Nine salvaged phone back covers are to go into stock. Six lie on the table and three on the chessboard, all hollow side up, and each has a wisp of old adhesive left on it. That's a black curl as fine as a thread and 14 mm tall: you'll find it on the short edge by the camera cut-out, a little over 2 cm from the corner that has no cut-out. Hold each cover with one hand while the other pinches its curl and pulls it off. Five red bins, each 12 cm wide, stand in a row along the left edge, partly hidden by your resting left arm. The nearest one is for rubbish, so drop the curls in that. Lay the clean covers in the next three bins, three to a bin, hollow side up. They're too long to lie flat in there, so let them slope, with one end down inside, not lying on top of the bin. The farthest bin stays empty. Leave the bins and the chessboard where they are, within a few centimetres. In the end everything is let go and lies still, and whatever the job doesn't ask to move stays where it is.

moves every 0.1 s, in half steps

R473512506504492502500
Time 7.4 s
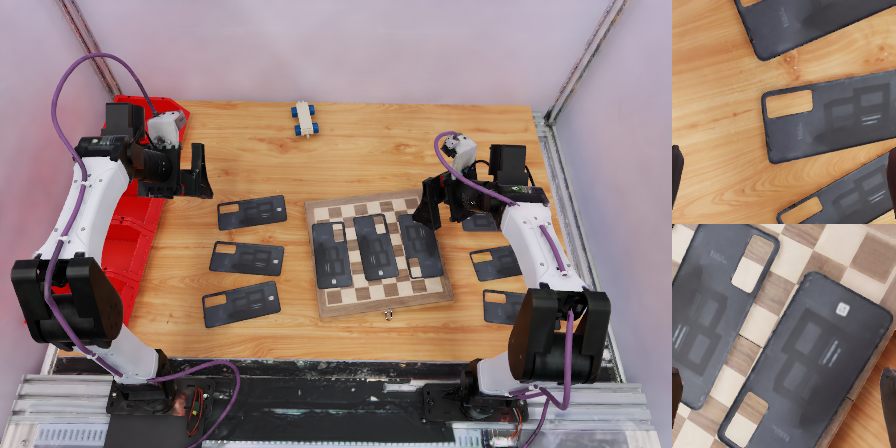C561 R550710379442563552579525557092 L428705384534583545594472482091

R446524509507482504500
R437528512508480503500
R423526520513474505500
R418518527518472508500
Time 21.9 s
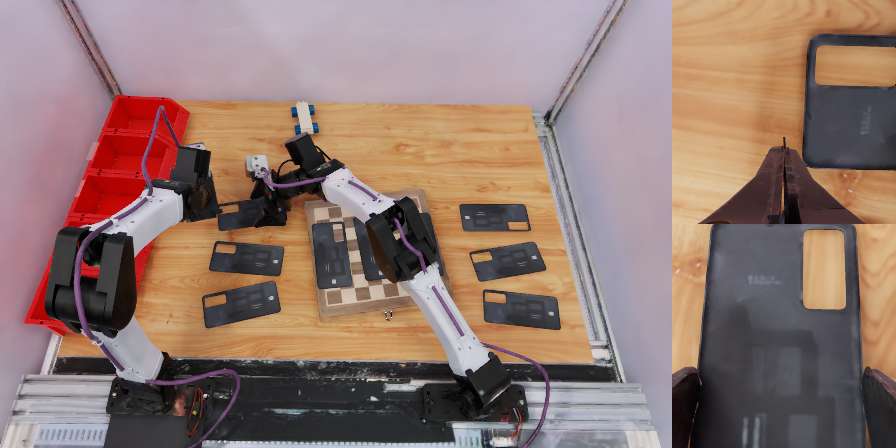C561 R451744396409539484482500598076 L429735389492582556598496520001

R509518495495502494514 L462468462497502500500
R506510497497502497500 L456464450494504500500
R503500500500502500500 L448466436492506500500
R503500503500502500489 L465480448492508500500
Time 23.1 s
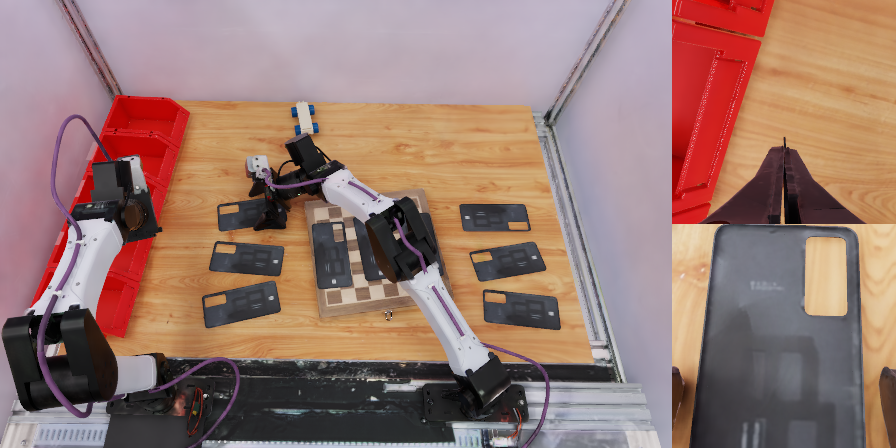C561 R451743396409537483481499598092 L404719369487583555597499524001

R484398515521496516500 L469498447490512498500
R485382514522496518500 L468506445489514497500
R485364514523496519500 L456510435487514495500
R485364514523498519500 L468508448490512495500
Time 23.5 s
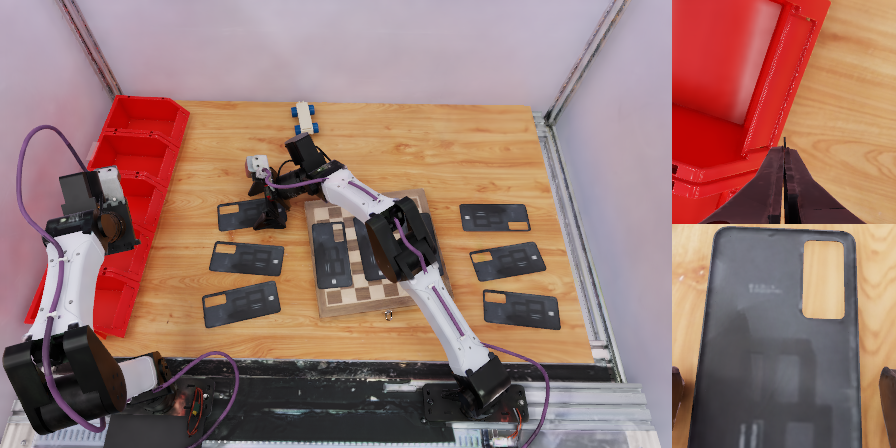C561 R451742396409537483481498598092 L395718360486584553597500525001

R489368488521502516500 L471508451492516494500
R491380464518508513500 L471512451492516494500
R494396440514512509500 L457516439492516494500
R483398464517512509500 L469512452492514494500
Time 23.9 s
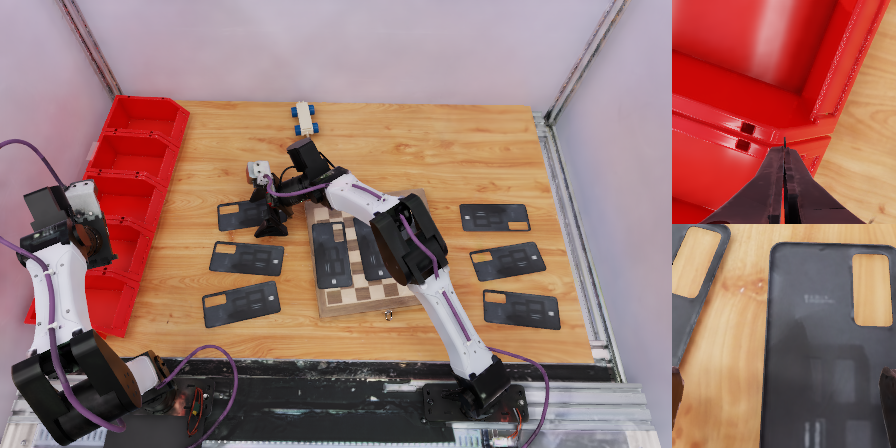C561 R452738387409537483481499598092 L386718352486585551597501526001

R480402467519518509500 L483510464495518494500
R486414467517524506500 L491508473495518494500
R499428446511530500500 L485508470496516493500
R490418466513526505500 L488508476496512493500
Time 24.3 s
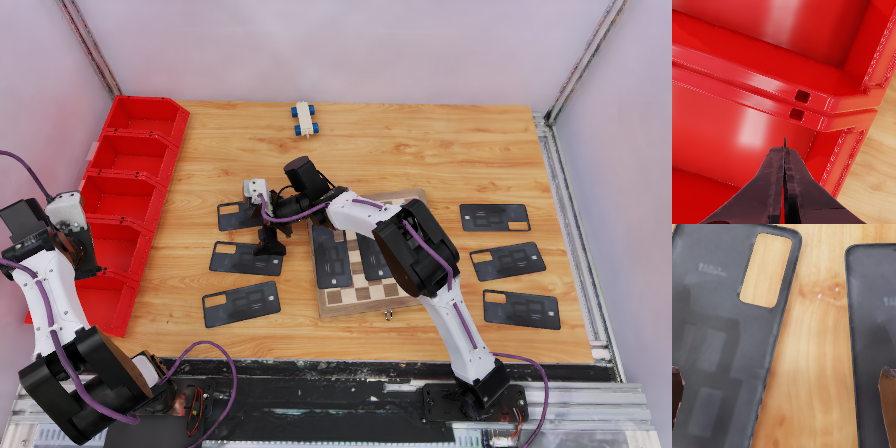C561 R453738375410542488487501599092 L381719347486586549597502524001

R483426473517526506500 L496506484499514493500
R484442480514530506500 L503506492499514493500
R492466474511532503500 L502504493499512493500
R491464481510528505500 L502504493499510493500
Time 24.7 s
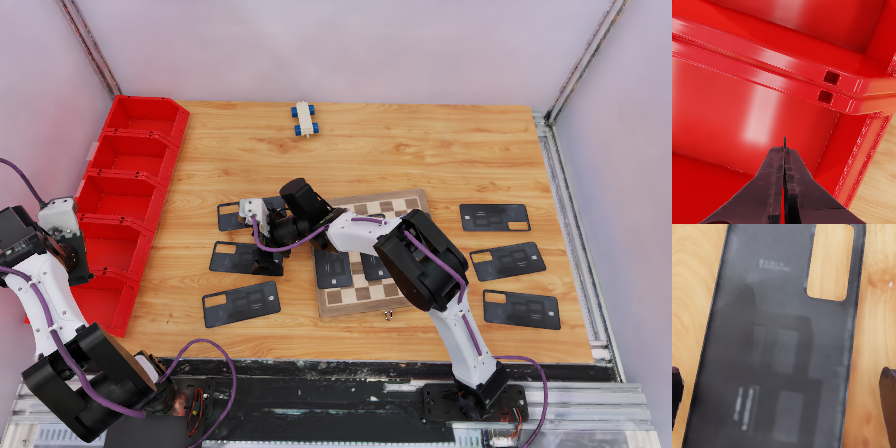C561 R454741365412547495496502600092 L378719344487587548597502522001

R484458504511524506500 L507504499500510492500
R481452523512522507500 L511504503500510492500
R485458528511520506500 L514504506500510492500
R488464522510518505500 L514504506500508492500
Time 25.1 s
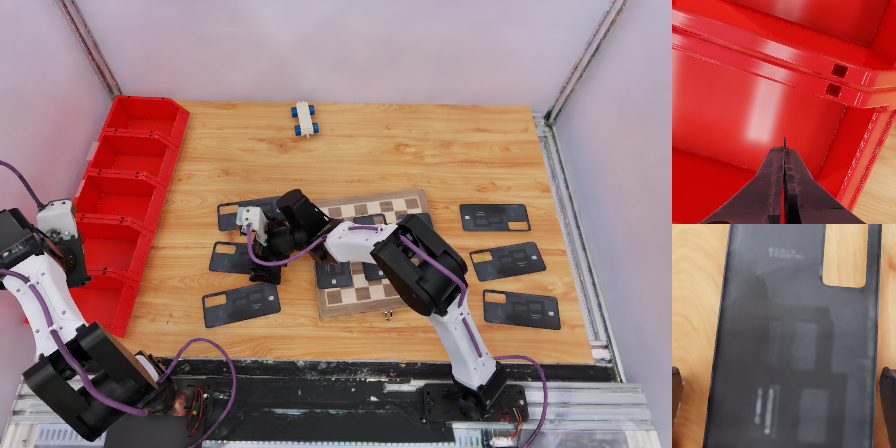C561 R454744364413550501502502600092 L378719343487587548598502521001

R485468516508514506500 L512504507500508492500
R485468516508512506500 L512502507500508492500
R488474517507512504500 L511502506502506493500
R488480517504512502500 L508502506500504494500
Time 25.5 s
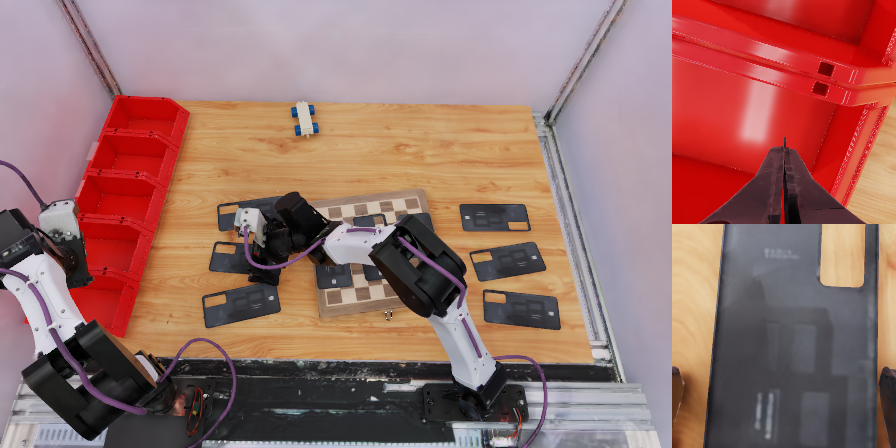C561 R453744364414551504505501600092 L379720343491587549598500519001

R490486515503510500500 L503498506
R490486515503510500500 L498498504
R490486515501510501500 L498496504
R490486515501510501500 L496494504
